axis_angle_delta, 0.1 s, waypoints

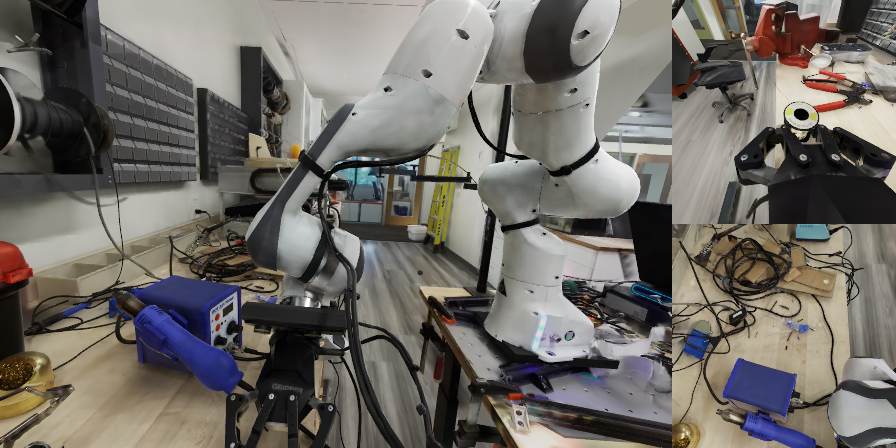R 480 354 28, 3 86 -50, 100 -3 1, 39. Camera 417 566 361, 2 -98 -19, -100 -3 5

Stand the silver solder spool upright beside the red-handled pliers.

position: -0.1 -0.1 -0.3; rotation: -0.25 0.50 -0.83 0.5; gripper: 6.8
